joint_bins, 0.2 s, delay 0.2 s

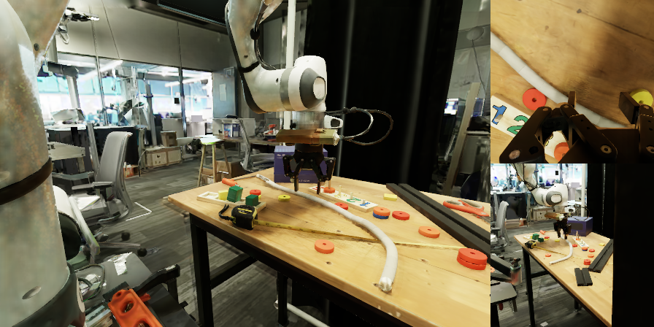R joints 2 26 8 -114 -6 141 -9, 605 108 49, 1 0 -100, -38 92 0, 54. Camera 53 -282 267, 63 75 -21, 76 -64 -2

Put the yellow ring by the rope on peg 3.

127 125 132 129 127 123 112 163
